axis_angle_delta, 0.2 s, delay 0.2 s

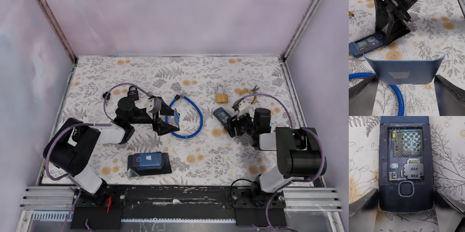R 328 -240 22, 71 48 -51, 57 -82 1, 57. L 255 5 174, 1 -100 -1, -100 -1 2, 58. Camera -176 -5 950, 50 2 -86, 1 -100 -2

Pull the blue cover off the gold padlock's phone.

right position: 0.0 0.0 0.4; rotation: -0.15 -0.93 0.33 0.7; gripper: 8.5
left position: 0.0 0.0 -0.1; rotation: 0.46 0.89 -0.01 0.3; gripper: 1.7
